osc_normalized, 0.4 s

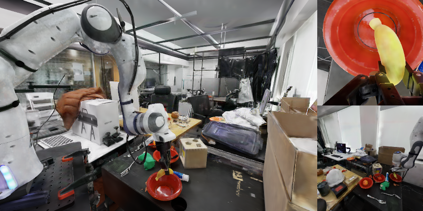R 539 -130 100, 2 -25 -97, 79 60 -13, 27. Camera 179 -564 558, 56 80 -20, 82 -57 0

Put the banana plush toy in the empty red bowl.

[-0.002, 0.006, -0.005, 0.000, 0.000, 0.000, 0.99]
